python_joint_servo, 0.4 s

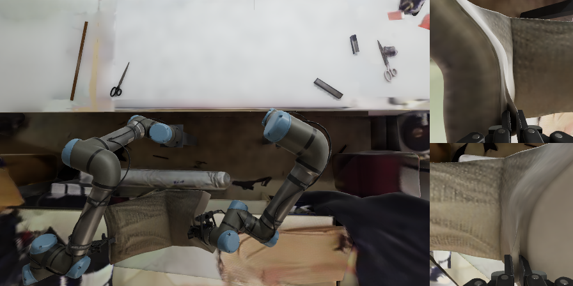R joints 60 -106 -85 -49 65 130, -489 172 350, -15 59 -79, 15 -78 -61, 10. L joints -290 -116 -59 -113 121 -215, -567 598 350, 8 -58 -81, 15 -79 59, 10. Camera -101 -12 1283, 4 8 -100, 0 -100 -8
right.servo_j([1.042, -1.848, -1.478, -0.856, 1.129, 2.276])
right.gripper.move(0.010)
left.servo_j([-5.057, -2.022, -1.022, -1.967, 2.118, -3.748])
left.gripper.move(0.010)

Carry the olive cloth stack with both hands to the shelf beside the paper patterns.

right.servo_j([1.045, -1.916, -1.393, -0.875, 1.122, 2.302])
right.gripper.move(0.000)
left.servo_j([-5.074, -2.067, -0.959, -1.971, 2.123, -3.737])
left.gripper.move(0.000)
